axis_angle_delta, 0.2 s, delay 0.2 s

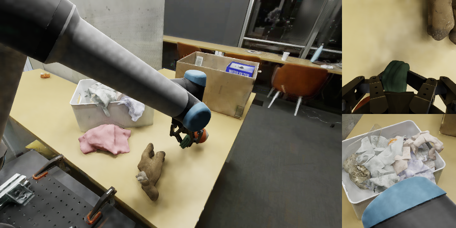R 594 -215 66, -5 -1 -100, -21 98 0, 27. Camera 94 -417 549, 73 41 -54, 53 -85 7

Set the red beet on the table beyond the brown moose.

position: 0.2 -0.2 -0.3; rotation: -0.54 -0.06 -0.84 0.2; gripper: 0.0
